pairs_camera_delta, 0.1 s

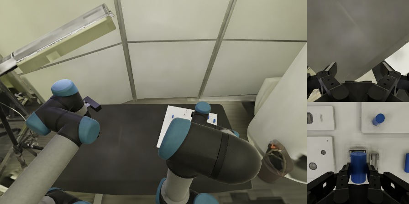R 261 227 1023, 2 69 72, 96 18 -19, 30. L -303 143 771, 4 67 74, 78 44 -44, 85. Camera 970, -2 -69 -72

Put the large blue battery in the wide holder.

R: position x=-2 y=+0 z=+0 rotation rx=+0.0 ry=+0.1 rz=+0.1 grip=-30 | L: position x=+0 y=+0 z=+0
